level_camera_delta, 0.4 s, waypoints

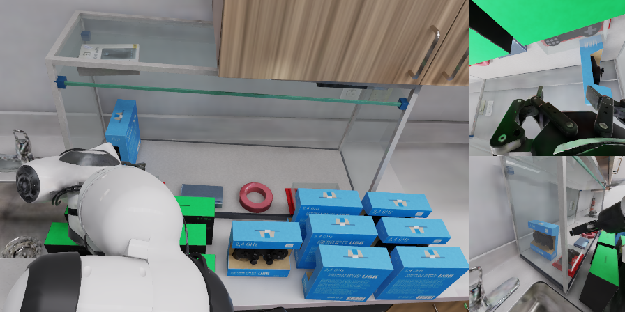R -211 734 675, 33 59 74, -92 3 39, 74. Camera 923, 7 71 70, 100 -10 0

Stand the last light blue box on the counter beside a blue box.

R444476560493452505499
